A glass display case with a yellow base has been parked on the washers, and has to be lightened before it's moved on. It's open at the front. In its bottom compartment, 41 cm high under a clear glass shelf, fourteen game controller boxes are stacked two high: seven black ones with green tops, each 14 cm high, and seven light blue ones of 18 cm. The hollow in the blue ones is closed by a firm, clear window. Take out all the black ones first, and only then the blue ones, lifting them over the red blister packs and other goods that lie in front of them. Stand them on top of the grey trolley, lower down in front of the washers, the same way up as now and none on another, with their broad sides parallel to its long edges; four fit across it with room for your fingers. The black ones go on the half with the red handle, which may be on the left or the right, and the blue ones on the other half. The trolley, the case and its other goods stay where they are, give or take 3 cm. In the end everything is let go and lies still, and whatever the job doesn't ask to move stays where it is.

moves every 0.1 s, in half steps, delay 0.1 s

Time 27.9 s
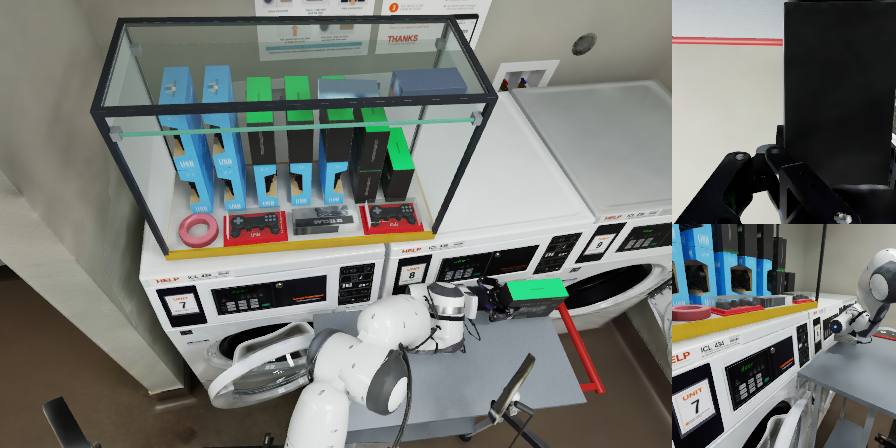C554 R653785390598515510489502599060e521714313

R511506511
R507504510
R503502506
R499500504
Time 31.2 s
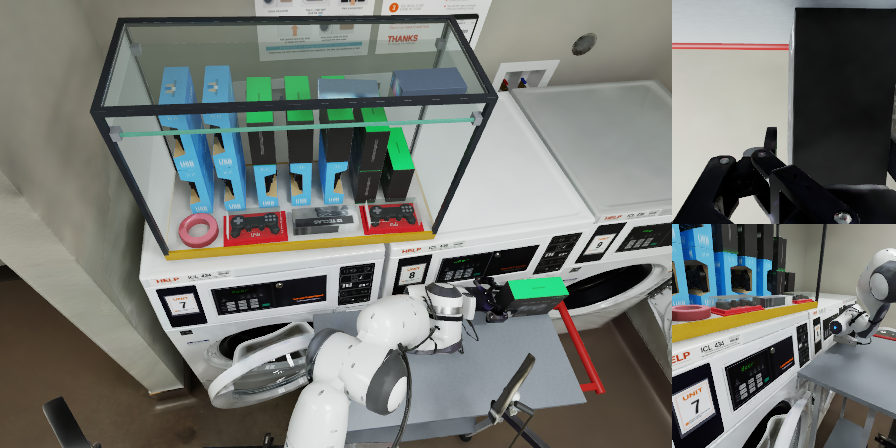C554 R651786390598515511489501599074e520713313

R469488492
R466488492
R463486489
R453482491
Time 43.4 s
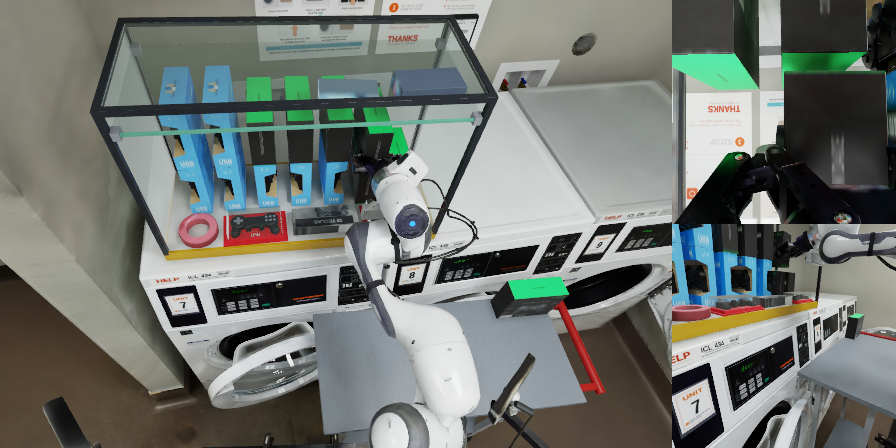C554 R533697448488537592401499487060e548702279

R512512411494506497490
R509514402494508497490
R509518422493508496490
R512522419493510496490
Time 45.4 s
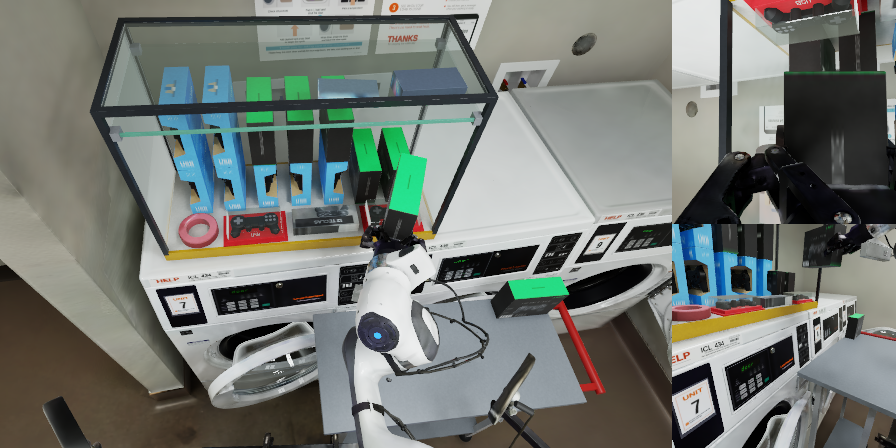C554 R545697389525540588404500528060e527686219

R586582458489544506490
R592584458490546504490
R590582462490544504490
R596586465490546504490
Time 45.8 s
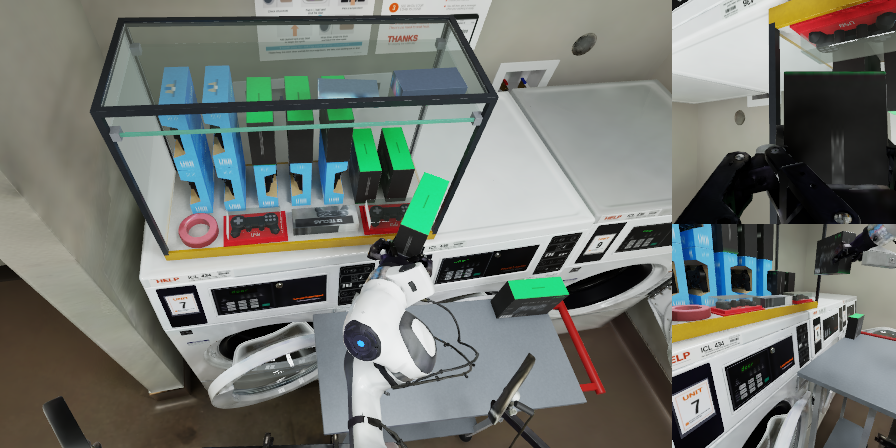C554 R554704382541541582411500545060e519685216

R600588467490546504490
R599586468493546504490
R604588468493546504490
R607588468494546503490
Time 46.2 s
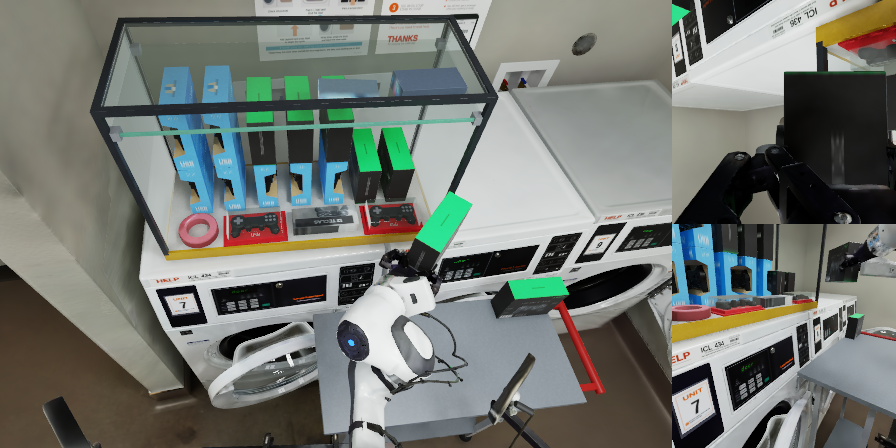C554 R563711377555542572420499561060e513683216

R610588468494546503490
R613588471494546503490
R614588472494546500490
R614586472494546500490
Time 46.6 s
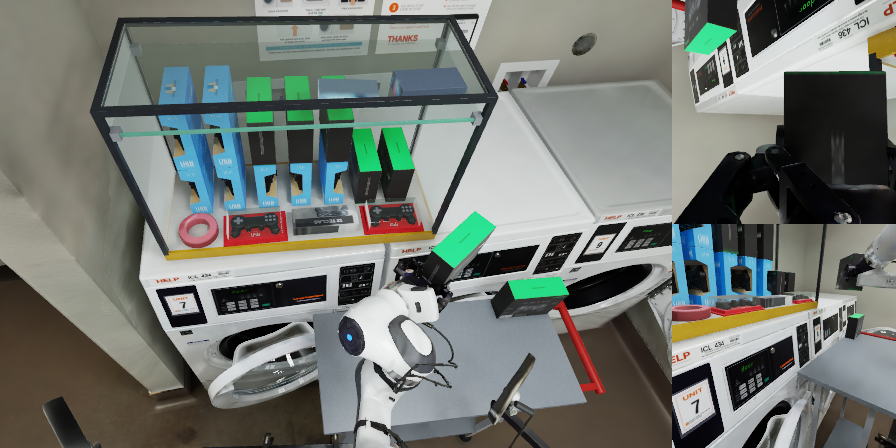C554 R574720372567542561433498574060e510680220

R595570478494536500490
R597566481494536500490
R606564481496538499490
R619570476497542497490
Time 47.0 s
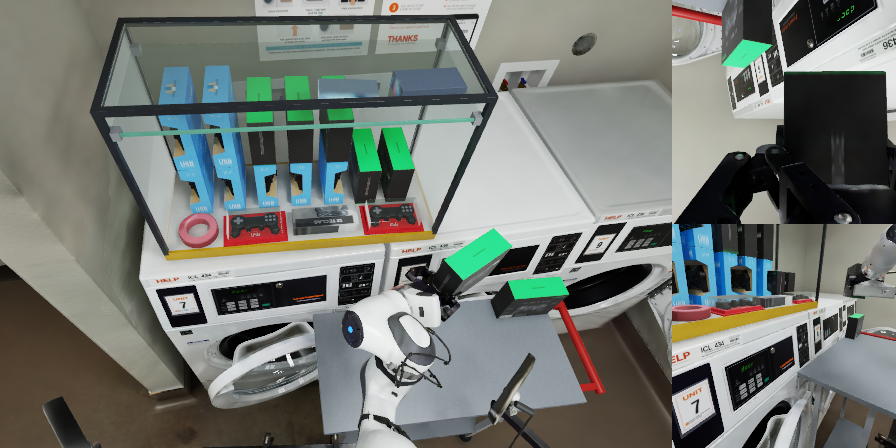C554 R583728370575542551444498583060e509678226

R606562481497534497490
R609566481496534496490
R612566478496536496490
R621572473494540494490
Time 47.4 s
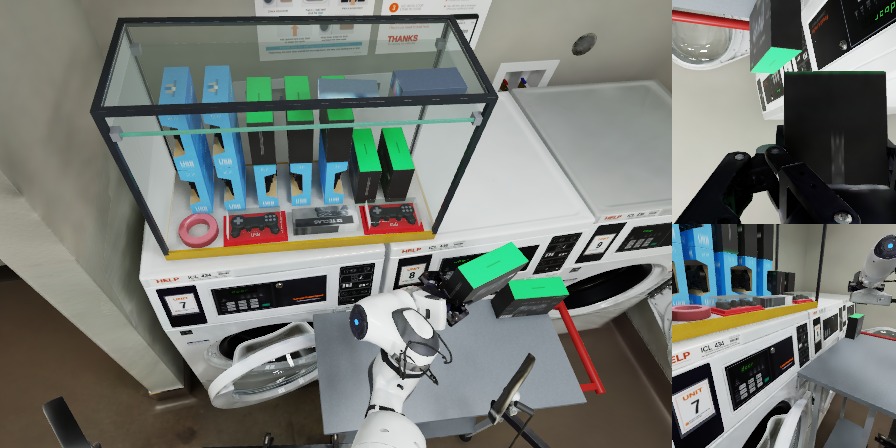C554 R593734368581541542455497589060e508676234

R604562476494534494490
R606564478494532494490
R609566478496532493490
R619572471496536493490
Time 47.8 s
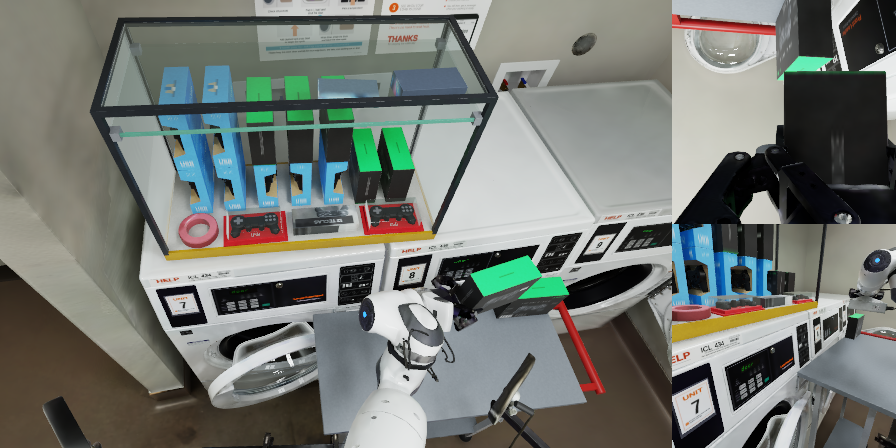C554 R602742367586540532466497594060e508675244

R604560471496530493490
R604564474494528492490
R604566476494528492490
R610574473494528492490
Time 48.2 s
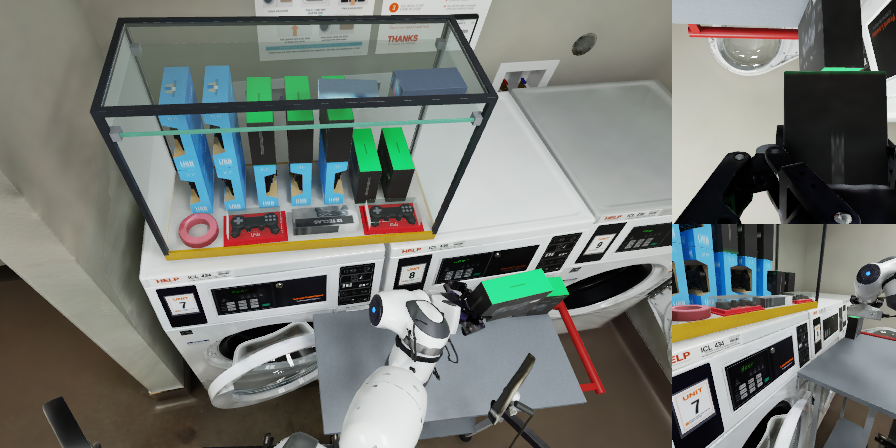C554 R612750366589539523476497597060e507675256

R614582478494526494490
R616586482494522494490
R614586483494522494490
R614586486493520496490
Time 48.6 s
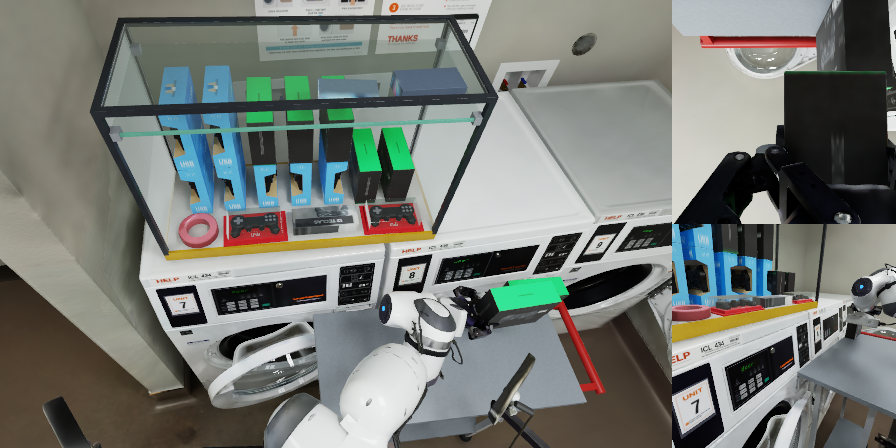C554 R621760366591539516483498599060e507678270

R612586489494518497490
R605580491494518497490
R605578491497518497490
R605578493497516497490
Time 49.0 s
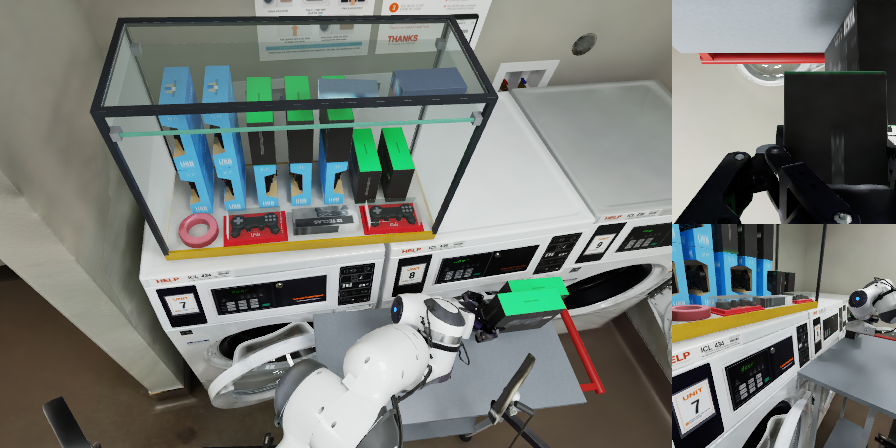C554 R630771368591539513486499599060e509684285

R600572495497514497490
R596568493497514497490
R590558491497514497490
R583550489497514497490
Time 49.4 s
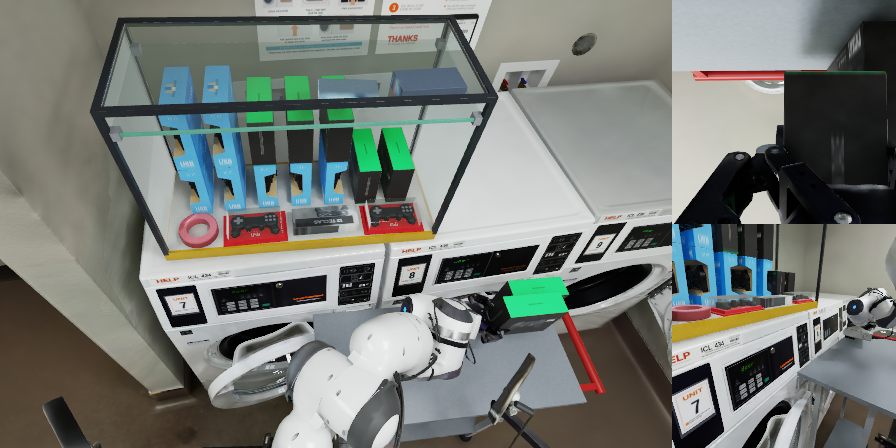C554 R638781371591540512487499599060e512692296

R571536482499512496490
R568530480499512496490
R563526475499512496490
R562522474497512497490
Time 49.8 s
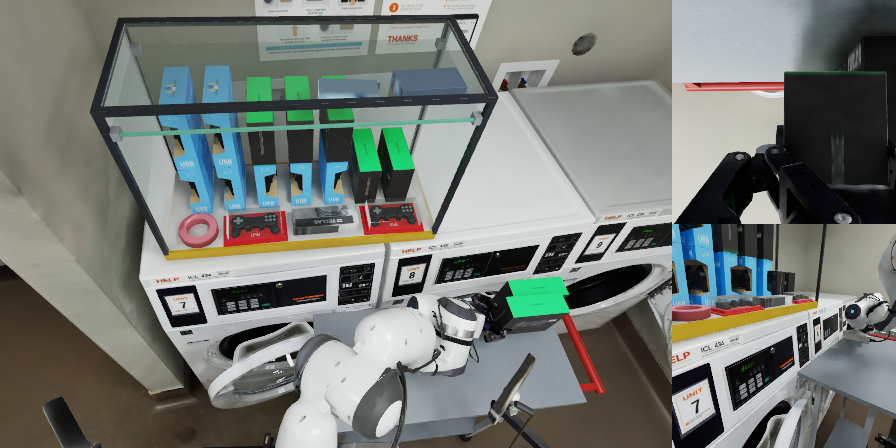C554 R643786373591540512488499599060e515698302

R561520473497512497490
R558520473497512497490
R558520473496512496490
R558522473496512496490
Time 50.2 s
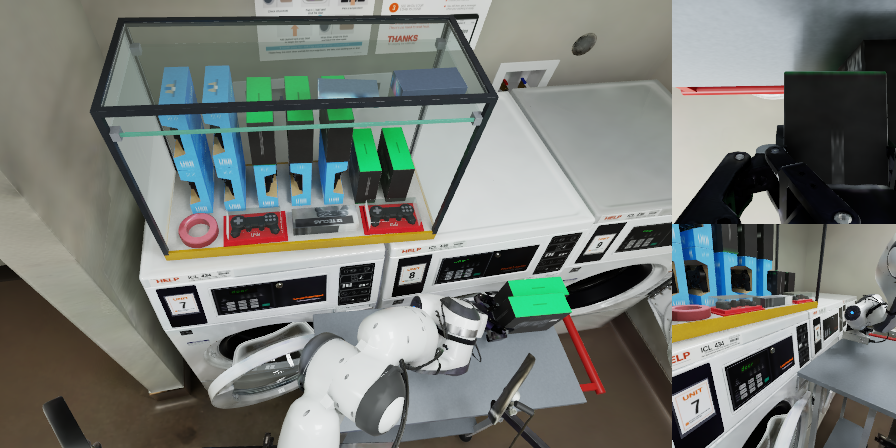C554 R645788374591541512488499599060e517700304

R559522471496512496490
R555520470496510496490
R552516467496510496490
R548512466496512496490
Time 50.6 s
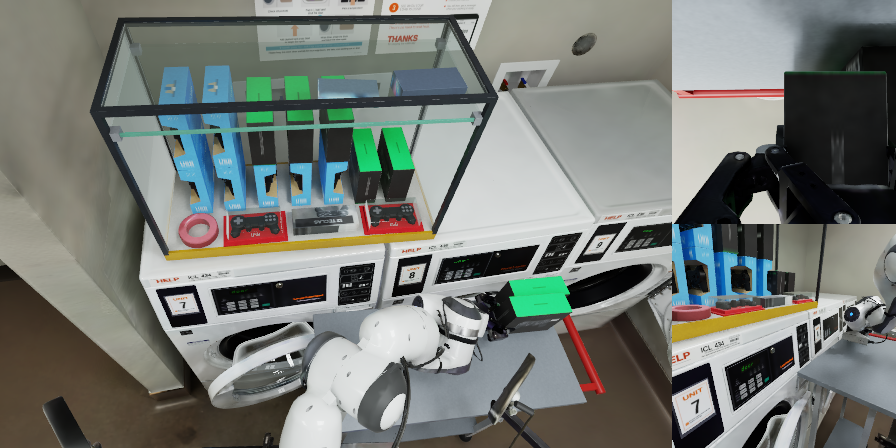C554 R647790375591541512488499599060e518702305

R546508464496512496490
R544506464496512496490
R541506467496510496490
R529502476496506496490
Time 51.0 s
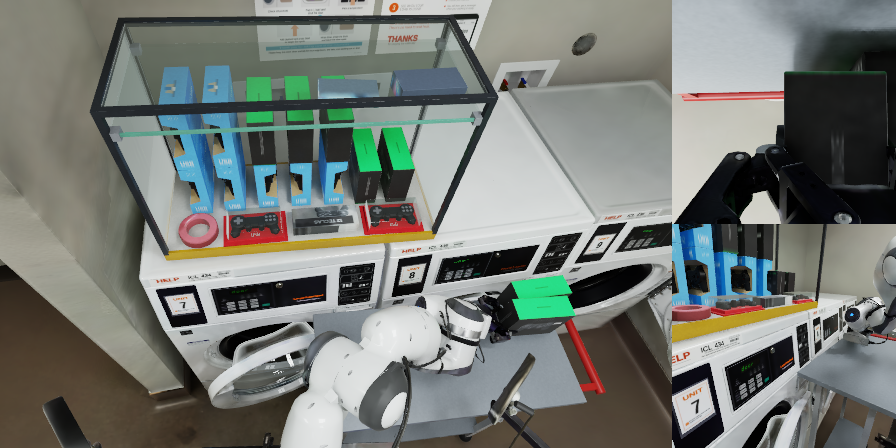C554 R650791373591541509491498600060e519703306

R515500487496504496490
R501498499
R494496503
R492494503
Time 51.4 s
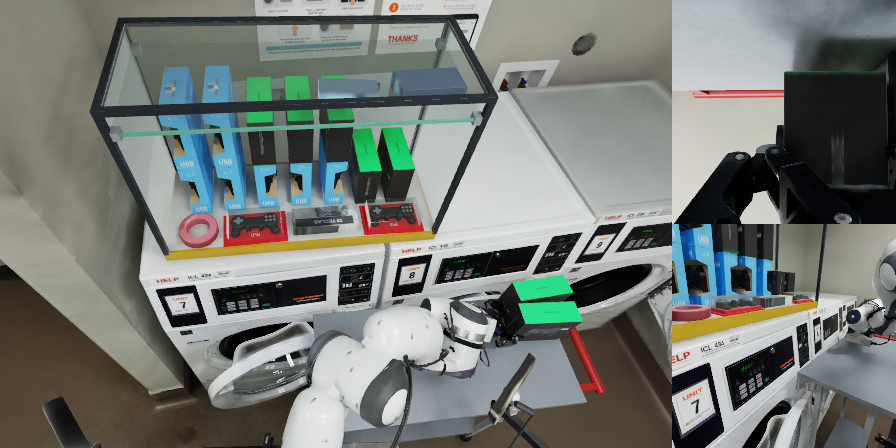C554 R654792371592539506493500600060e520706308

R492496500
R494496497
R496498496
R497498494
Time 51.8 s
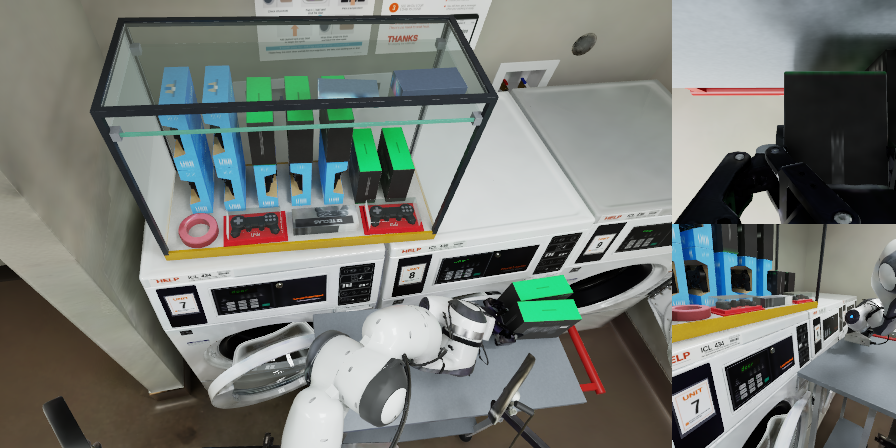C554 R653792371592538506493501600060e520706308

R497500494
R496500493
R494500494
R496500496
R496500496
R496500496
R497498497
R497498497
R499496499
hold
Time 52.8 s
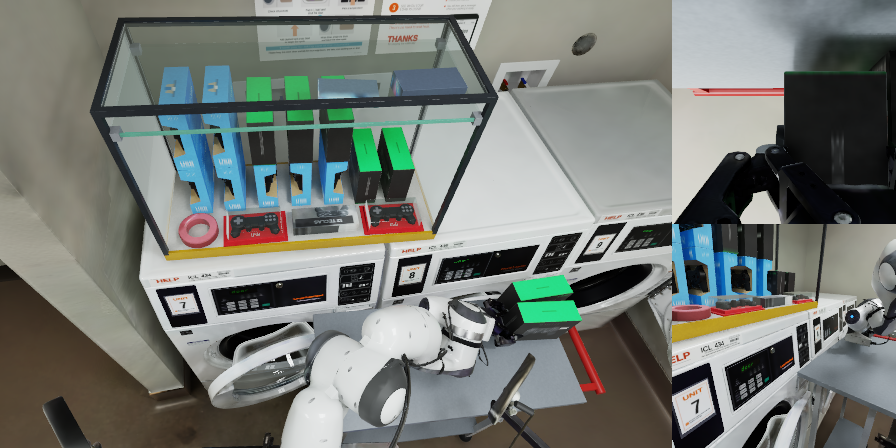C554 R653792371592539506493501600060e519705308

hold
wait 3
R500512503
R501518501
R501520501
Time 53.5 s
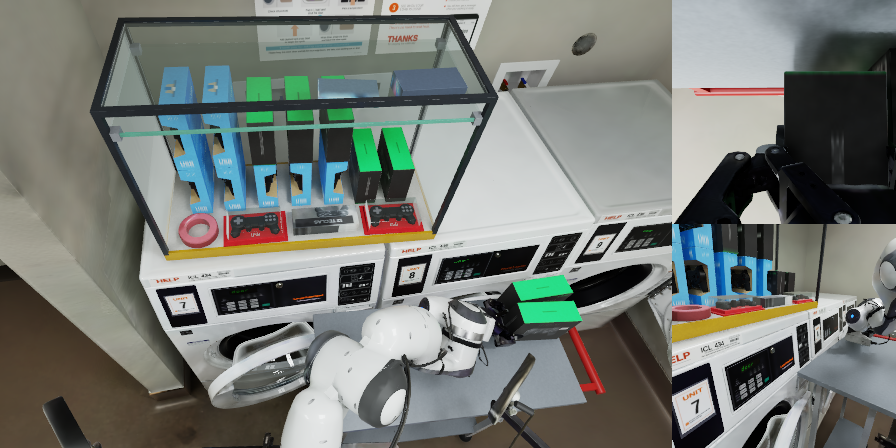C554 R653791370592539506493501600060e519705307

R503522503
R506526506
R506528508
R507526510
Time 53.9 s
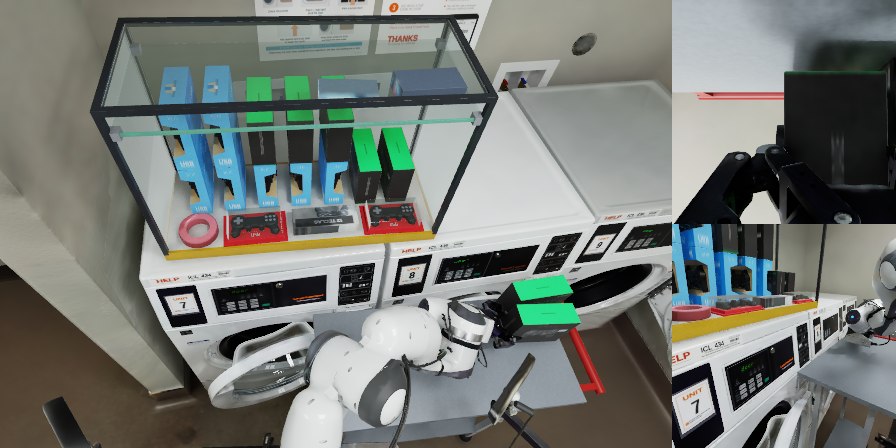C554 R652793370592540505494501600060e519705307

R510528510
R510530510
R511526511
R511522511
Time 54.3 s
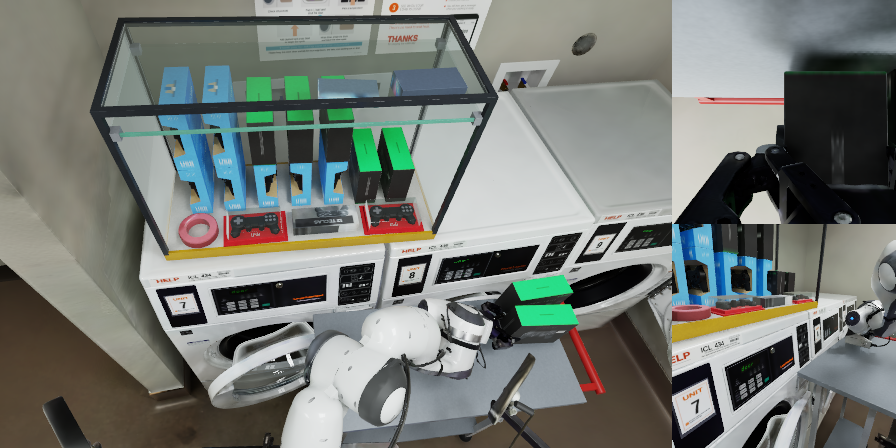C554 R652795369592540505494502600060e519706308

R513516513
R513514513
R511512514
R511512514
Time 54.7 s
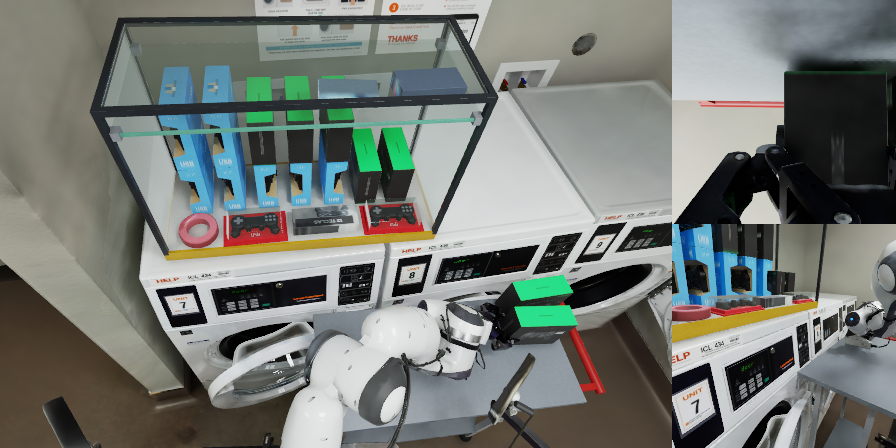C554 R652796369591540505494502600060e519706308

R511510514
R511510511
R511508508
R507506504
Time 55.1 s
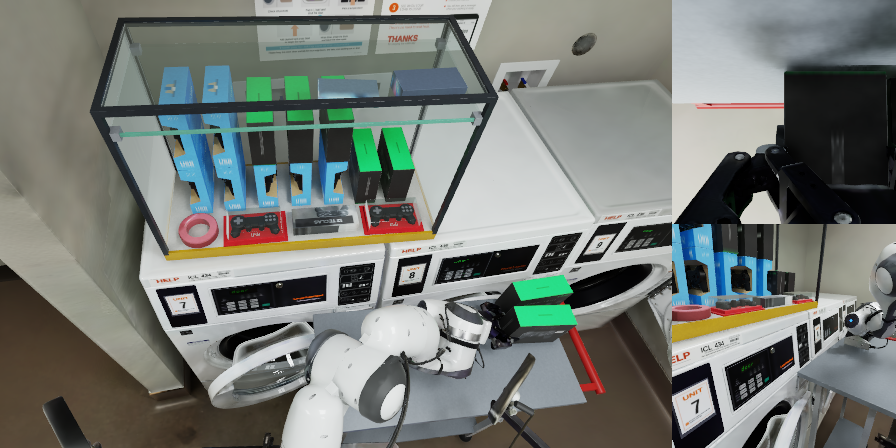C554 R653797370592539505494500600060e520708309

R504502501
hold
hold
R497500497
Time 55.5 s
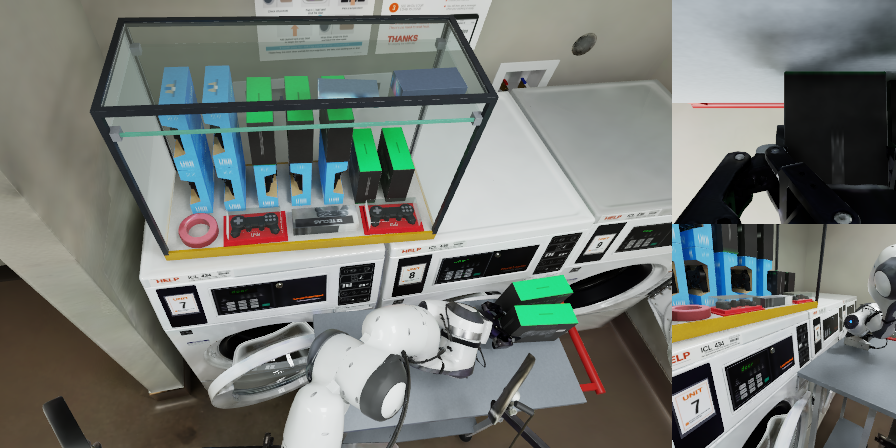C554 R654797371592538506493501600060e520709310

R497500497
R497500497
R497500497
R497500497
R497500497
R497500497
R497500497500500503515
R497500497500500503515
R497500497500500503515
R497500497499500501511
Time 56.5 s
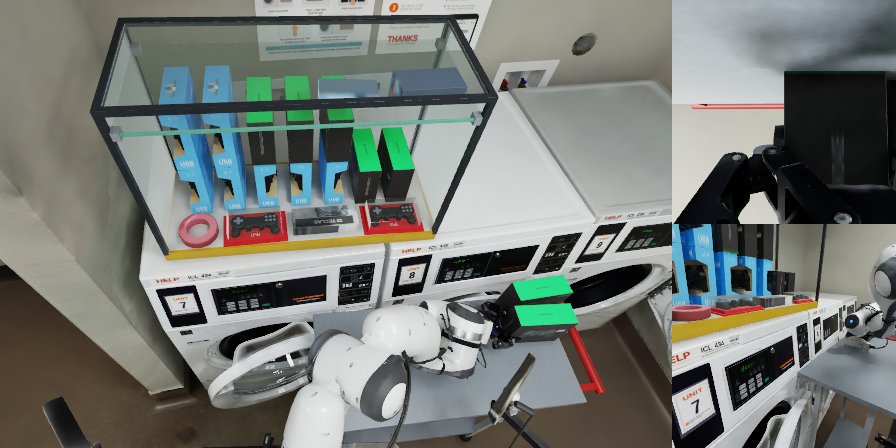C554 R654797371592539506493500600069e520709310

R496498499
R494498500
R494496500
R496496499
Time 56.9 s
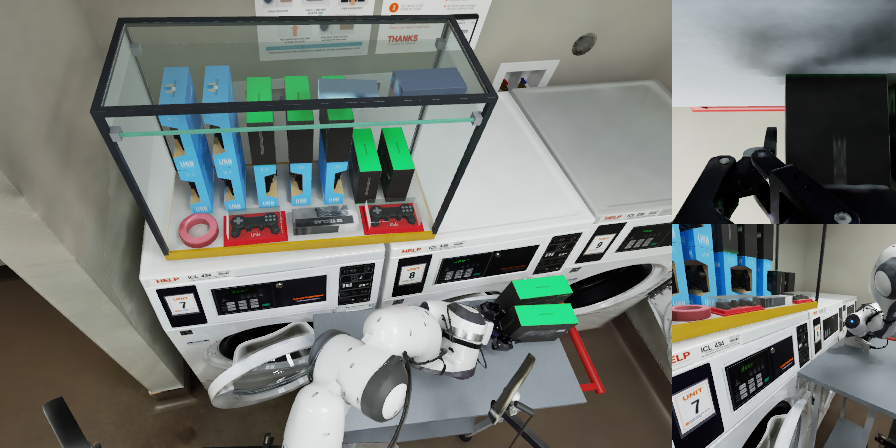C554 R654798371592539507493500600074e521709310

R497496497
R497498497
R497500497
R493498493
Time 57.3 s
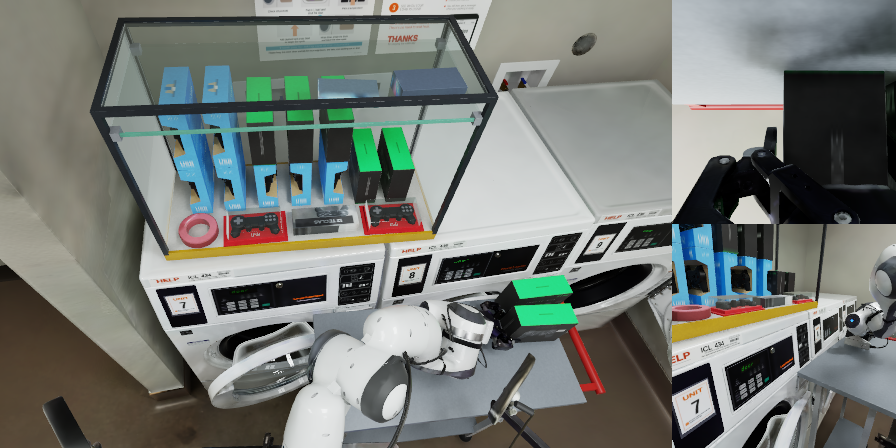C554 R654797371592539507492501600074e521709310

R489498489
R486494486
R484492485
R481490487
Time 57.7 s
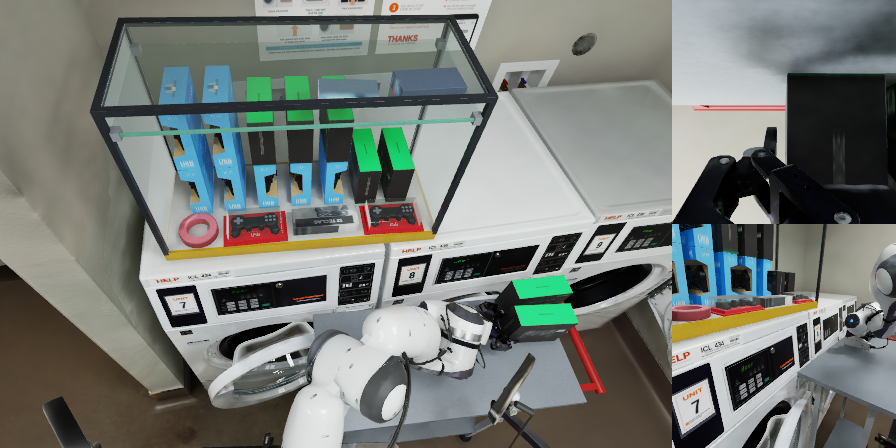C554 R652797370592540506493501600074e520708309

R480488489
R480486492
R480484492
R480482492
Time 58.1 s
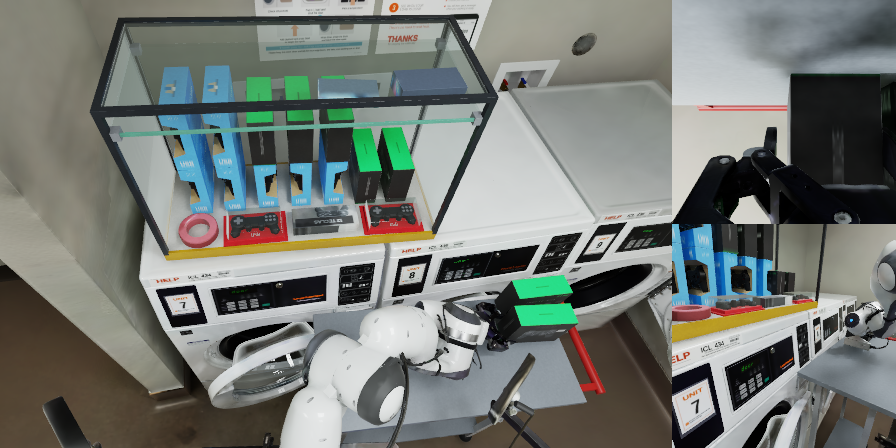C554 R649797370591540506493501600074e518705308

R479482490
R476482490
R474480492
R466476492
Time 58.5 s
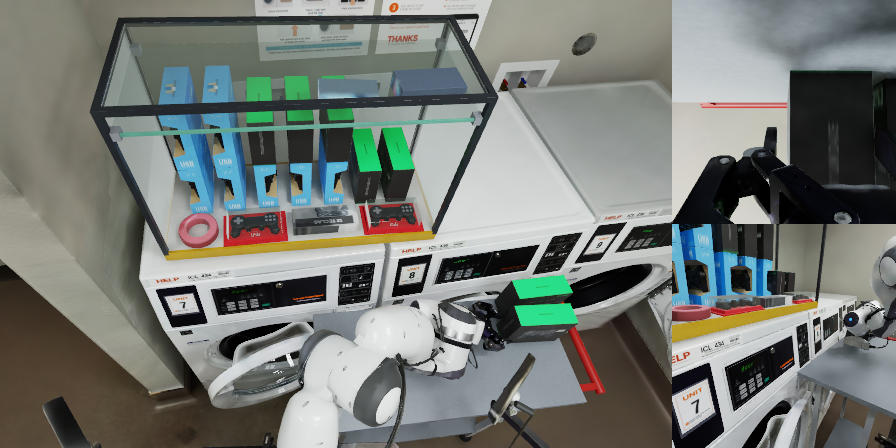C554 R646795369591540506493501600074e516703307

R459472493
R445454499501494496500
R434440505500492497500
R428424511501488499500
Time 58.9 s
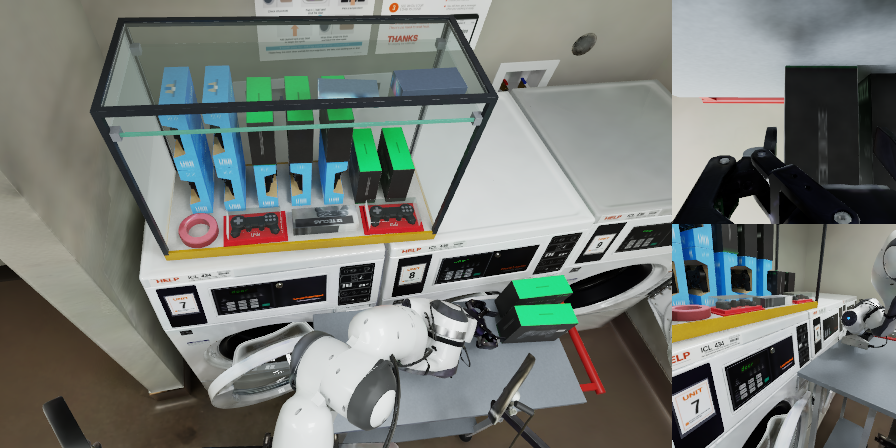C554 R639792370592540507492501600074e512699304

R425414513501484499500
R418400515503478500500
R412390512501476501500
R404382512501472501500
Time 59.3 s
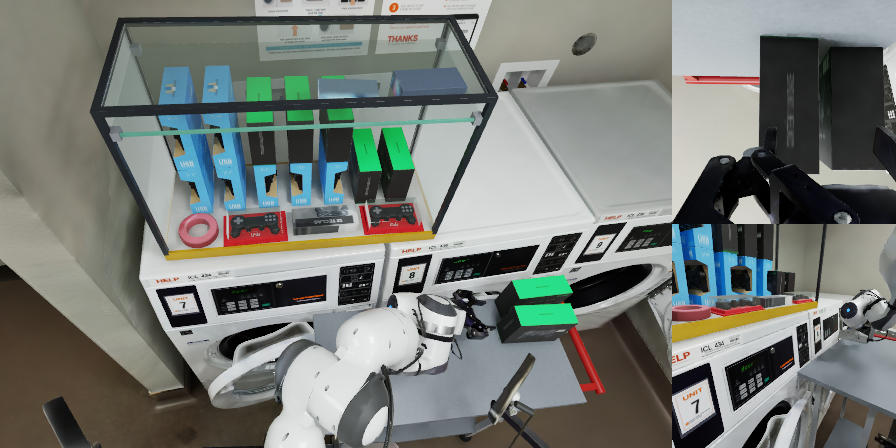C554 R627780375591539516483501598074e506690295

R397378514500470503500
R391378517500468503500
R390378518500466503500
R390380518501464501500
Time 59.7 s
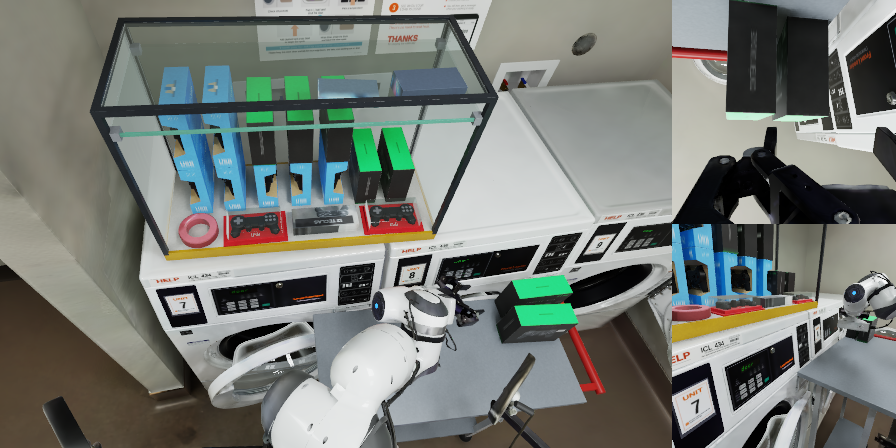C554 R612764380587541529467501594074e505680276

R393380518501462501500
R394380519501462501500
R394378522501460501500
R396376526503458500500
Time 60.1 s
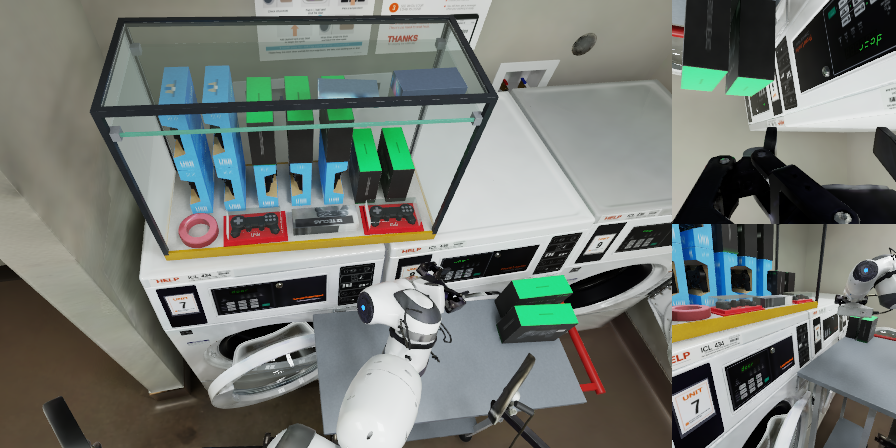C554 R594747384578542546449502586074e508676256

R396380529503454503500
R396382532504452504500
R399384535506452503500
R399384541507450501500
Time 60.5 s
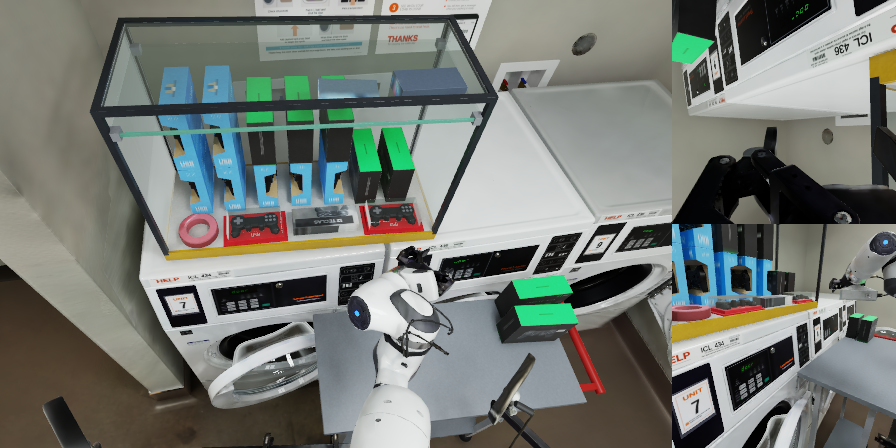C554 R577729390565541564429502570074e512676241

R397386545507450499500
R399386552510450498500
R402384560511450497500
R403388567514452497500
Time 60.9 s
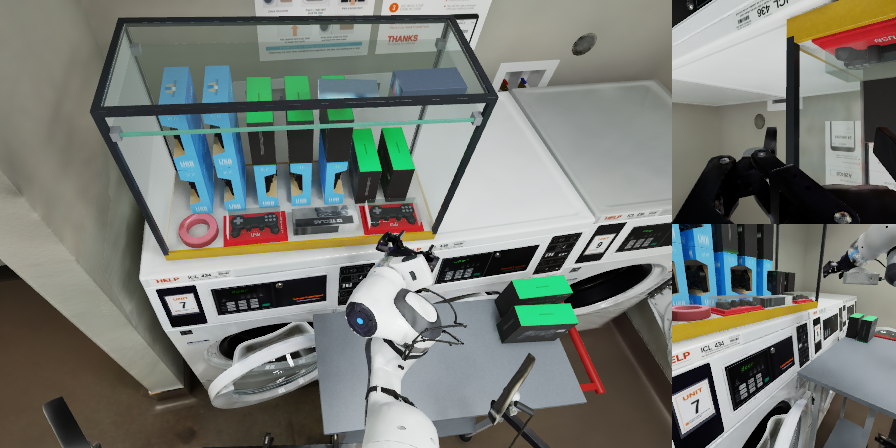C554 R559714395545539581412502548074e516678235

R405390574517452497500
R402394580518454498500
R400396584520456497500
R412408579518464498500
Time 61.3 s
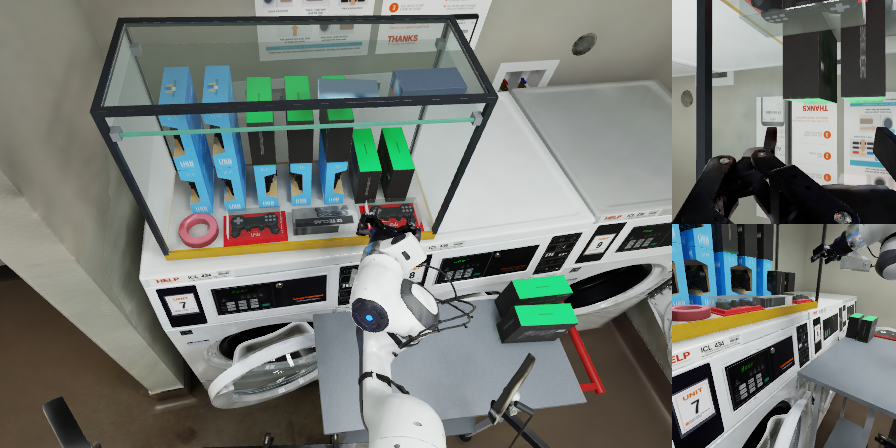C554 R542700405522533592403501523074e521679237

R424416571517470500500
R436422566514474500500
R458434551511482500500
R458436548513484501500
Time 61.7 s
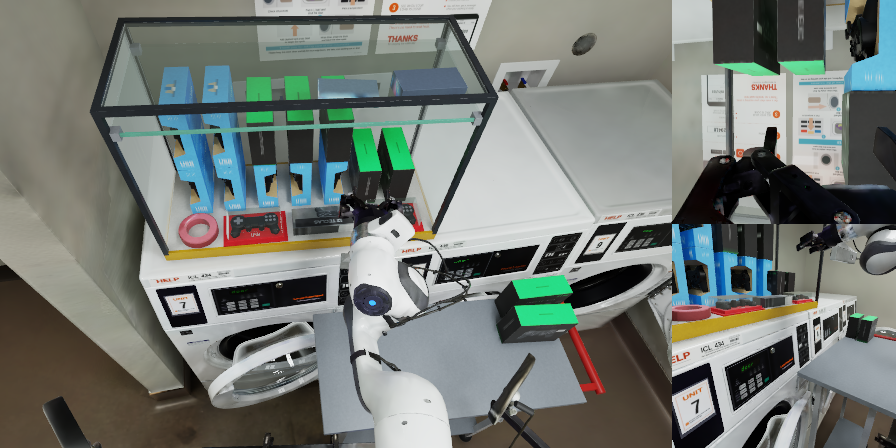C554 R528692414506527596400501506074e526680244

R455434549513484501500
R448428556513482501500
R459434547511486503500
R461438554511486503500
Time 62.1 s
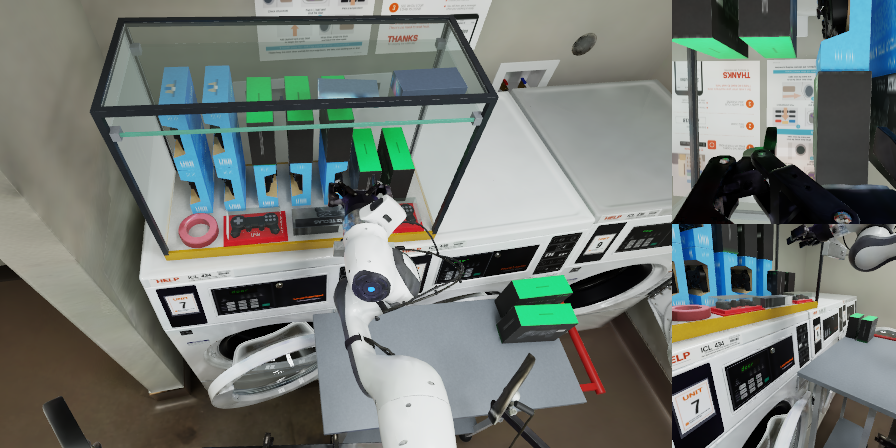C554 R520687421497524597400501496074e530682251

R469444554509490503500
R474446555509492503500
R482450544509494503500
R490452541507496501500
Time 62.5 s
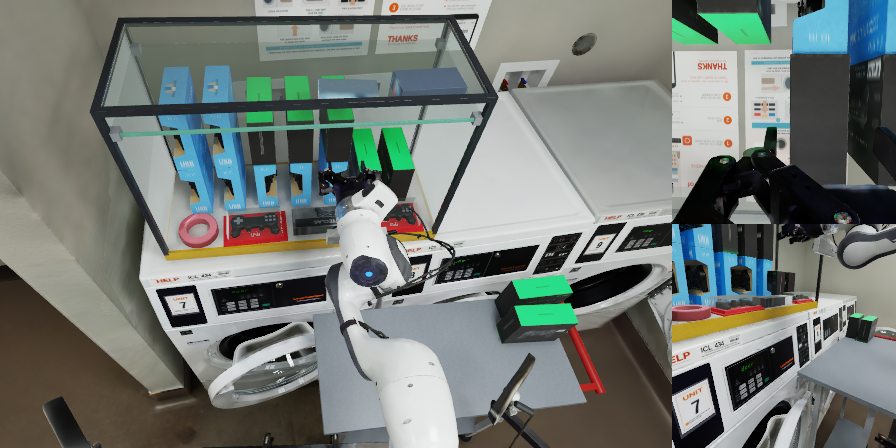C554 R513685427490522597401501490074e533684258

R498454540506498503500
R502456538506500503500
R502456535506500503500
R503454525507500501500
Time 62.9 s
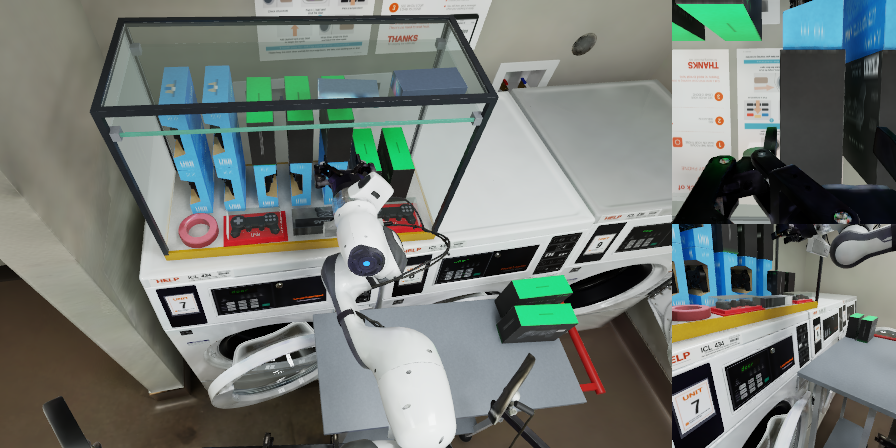C554 R510685432488522597401501488074e533685263

R504454524507500501500
R507452524507500501500
R507454527507502501500
R506454528509502503500
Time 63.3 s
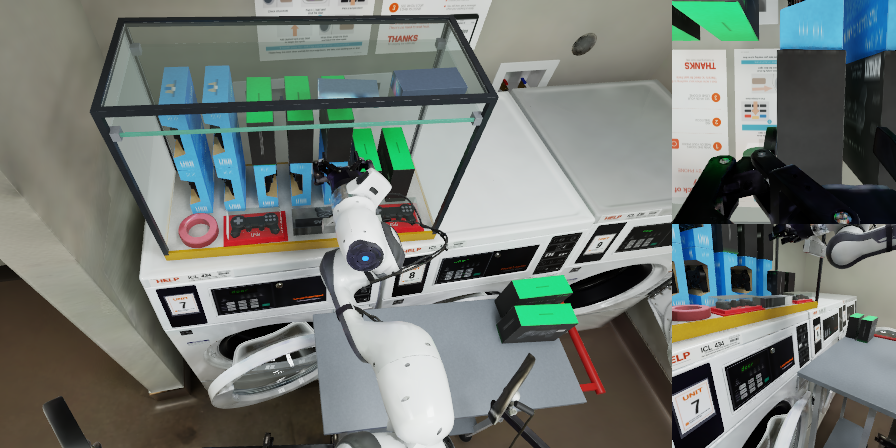C554 R510685435488522597401501487074e533686266

R506452525509502503500
R507450518509502503500
R507444513509502503500
R509444508509502503500
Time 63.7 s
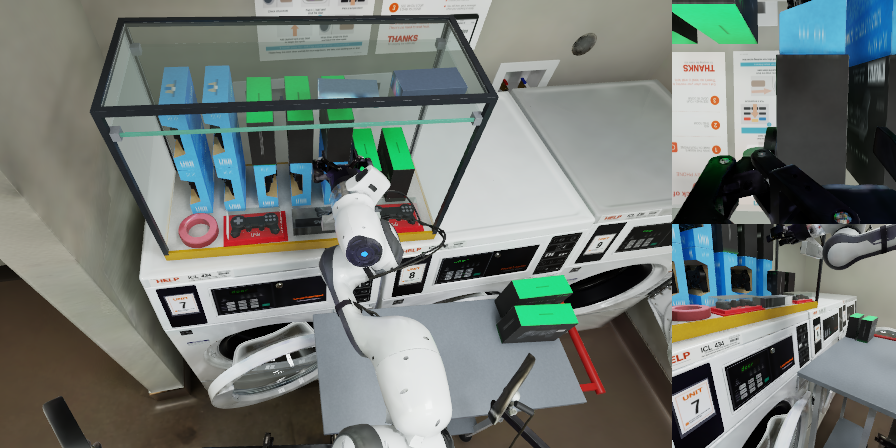C554 R509686437488523597401500487074e533686268

R510444507509502503500
R510446507509502503500
R507454507507500501500
R504470504
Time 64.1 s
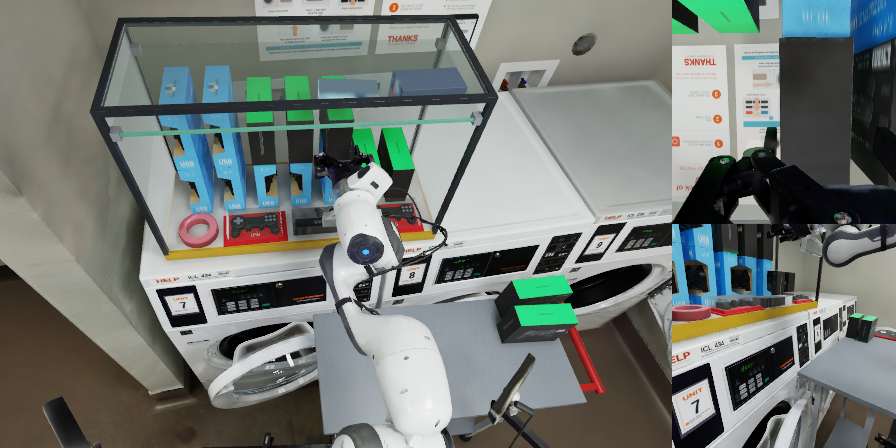C554 R510682438488521597401500488074e533686269

R500486503
hold
hold
R500504500
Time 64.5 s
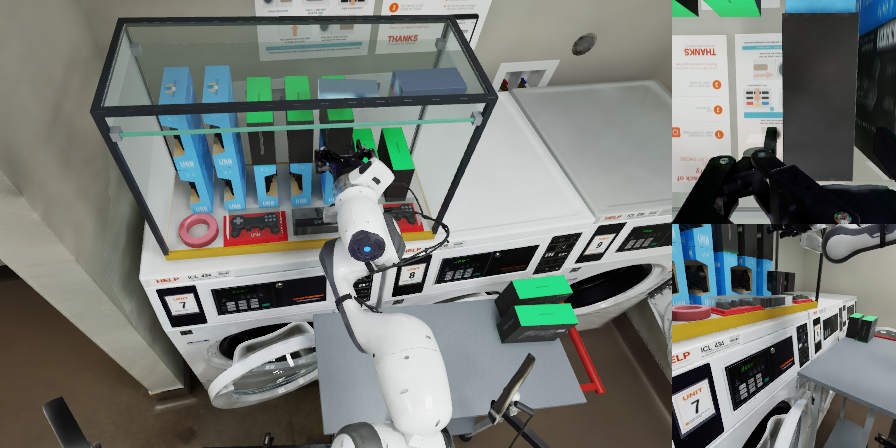C554 R510679438488519597401500488074e533687269

hold
hold
hold
hold
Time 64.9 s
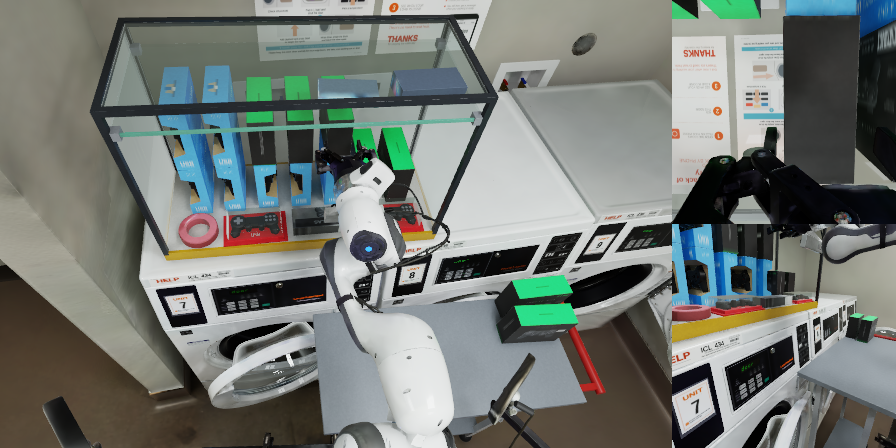C554 R511679438488519597401500488074e533687269

hold
hold
R499502504500502500511
R499506513500502500511
R499506518500502500511
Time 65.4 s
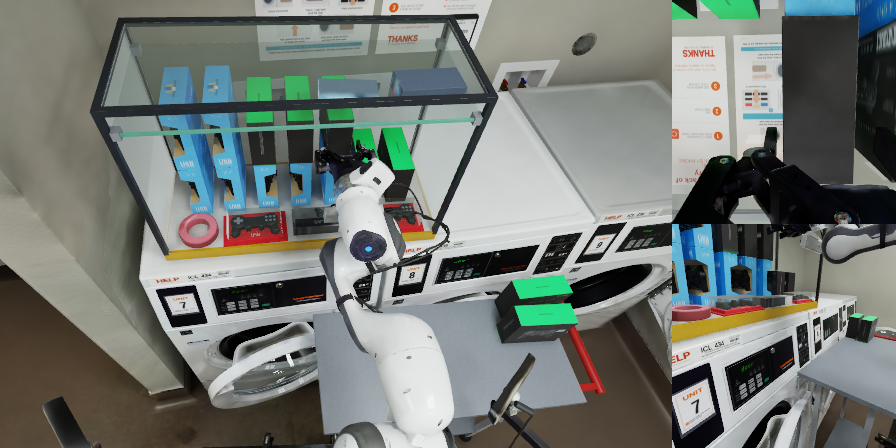C554 R510679438487519597401500487079e533687270

R500506520
R502500518
R504496516
R504492513
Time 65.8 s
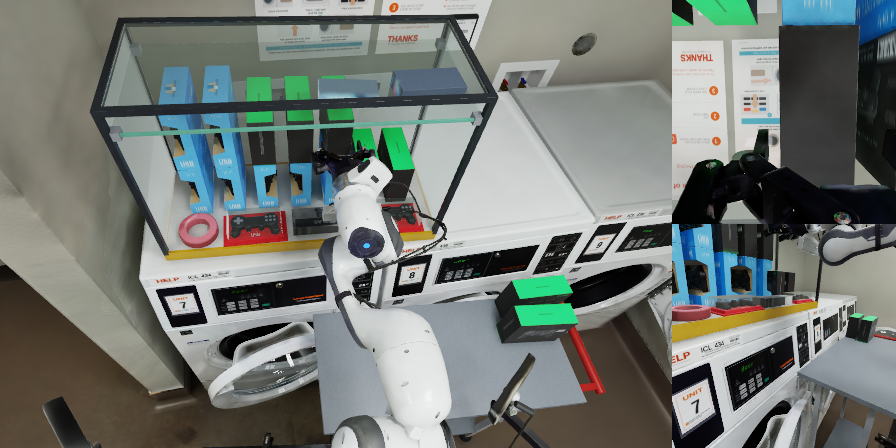C554 R510682441487520597401499487085e533688272

R504490513
R504490513
R504492513
R506492511
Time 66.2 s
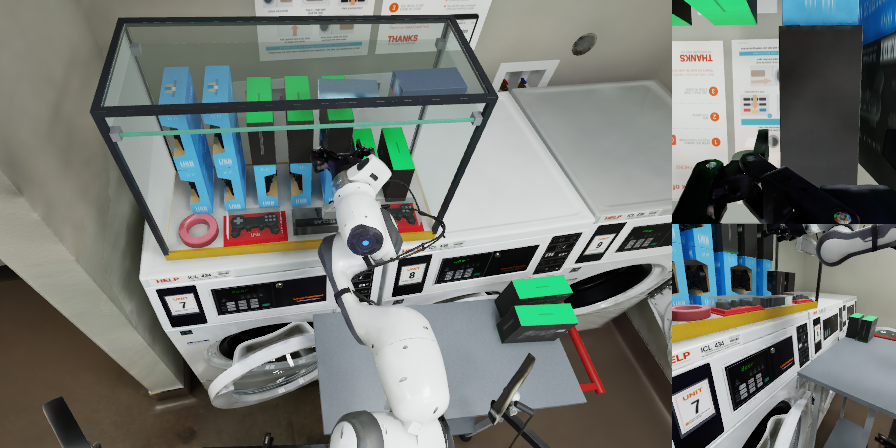C554 R509682443487520597401500487085e533688274

R506490511
R506490511
R506488511
R504488513
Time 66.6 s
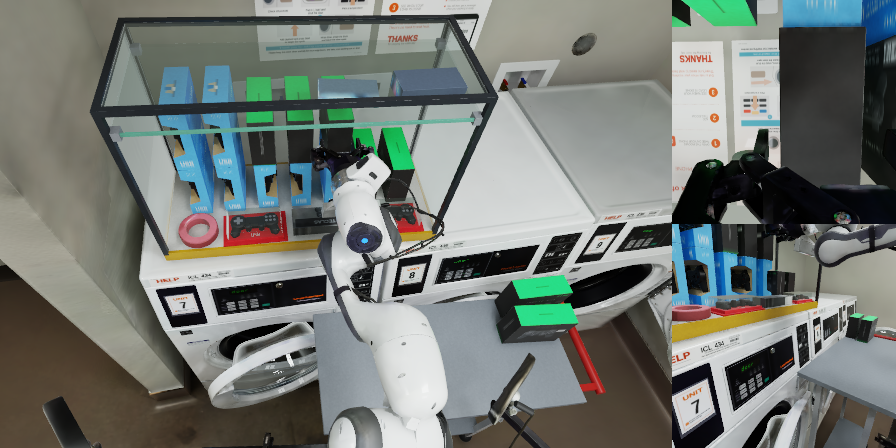C554 R509683444487520597401500487085e532688275

R504488513
R504488513
R506488514
R506488517
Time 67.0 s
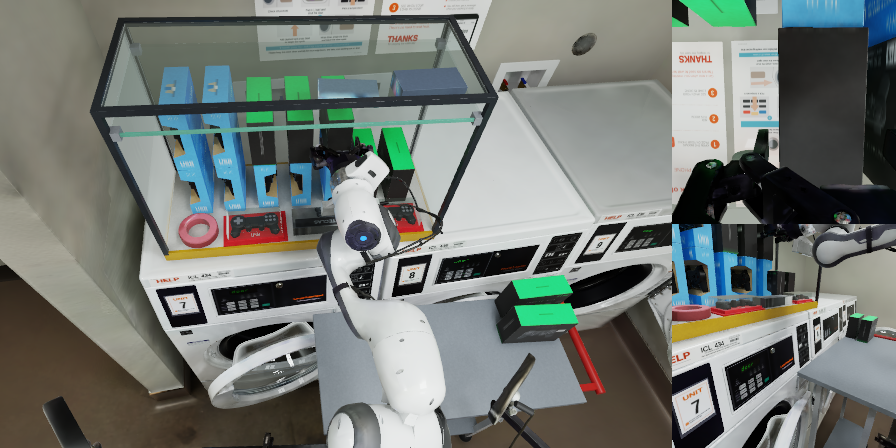C554 R509683446488520597401500487085e532689277

R506488520
R504488524
R504488527
R504486524
